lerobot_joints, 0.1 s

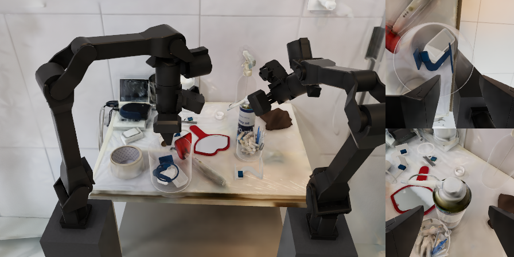R joints 11 71 49 -25 -23 -24, 319 -166 164, 53 51 -67, 70 -71 1, 68. L joints -56 91 84 -87 6 30, 128 77 171, -13 1 -99, -99 -8 13, 41. Camera -610 -26 741, 80 5 -59, 6 -100 0
{"right_j1.pos": 11.4, "right_j2.pos": 71.3, "right_j3.pos": 48.9, "right_j4.pos": -24.8, "right_j5.pos": -23.5, "right_j6.pos": -23.9, "right_grip.pos": 79, "left_j1.pos": -55.9, "left_j2.pos": 91.3, "left_j3.pos": 83.9, "left_j4.pos": -87.3, "left_j5.pos": 6.3, "left_j6.pos": 29.9, "left_grip.pos": 47}

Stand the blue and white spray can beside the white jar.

{"right_j1.pos": 12.6, "right_j2.pos": 73.6, "right_j3.pos": 47.7, "right_j4.pos": -21.0, "right_j5.pos": -23.0, "right_j6.pos": -23.4, "right_grip.pos": 78, "left_j1.pos": -55.9, "left_j2.pos": 91.3, "left_j3.pos": 83.9, "left_j4.pos": -87.3, "left_j5.pos": 6.3, "left_j6.pos": 29.9, "left_grip.pos": 47}
